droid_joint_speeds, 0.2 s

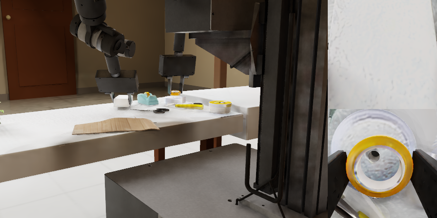R joints 163 -103 38 26 39 -84 -137, 570 -244 59, 16 -2 -99, -17 -99 0, 47. L joints -134 -113 147 -33 -16 38 -15, 614 0 30, 49 -41 -77, -64 -77 0, 59. Camera -644 644 265, 81 -55 -19, -56 -83 0

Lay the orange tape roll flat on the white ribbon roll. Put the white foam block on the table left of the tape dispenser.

[-0.01, -0.01, -0.01, -0.03, 0.00, 0.03, -0.01, 0.53, 0.00, -0.02, 0.00, 0.05, 0.00, -0.04, 0.00, 0.40]
